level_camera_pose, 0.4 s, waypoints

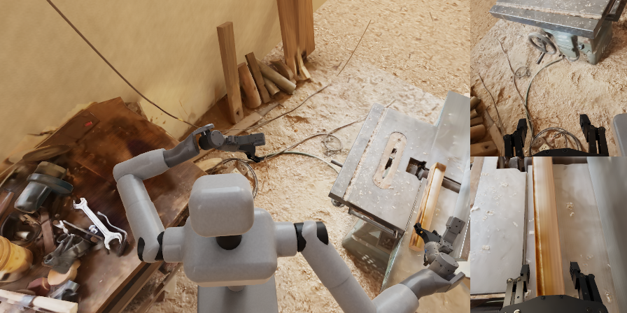R 756 1119 294, 41 63 66, 85 0 -53, 55. L 85 956 584, 74 63 23, 4 30 -95, 72. Camera 1183, -2 87 50, 100 2 0
R689780324541563566585500447055 L521739396574563523504530405072

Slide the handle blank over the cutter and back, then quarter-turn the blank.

R689785323539563567586500449072
